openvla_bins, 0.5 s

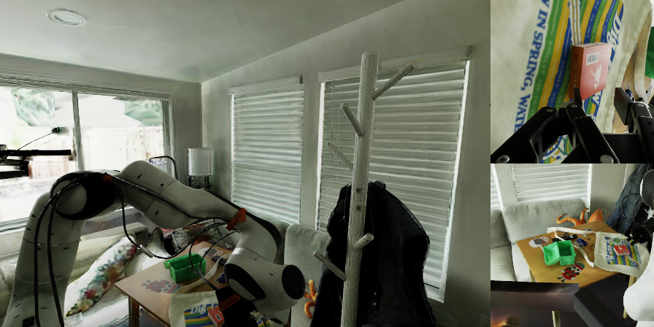R -38 452 787, -42 58 70, -41 -81 43, 39. Camera 609, 0 -99 -13

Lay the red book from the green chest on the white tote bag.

120 126 179 101 109 94 182
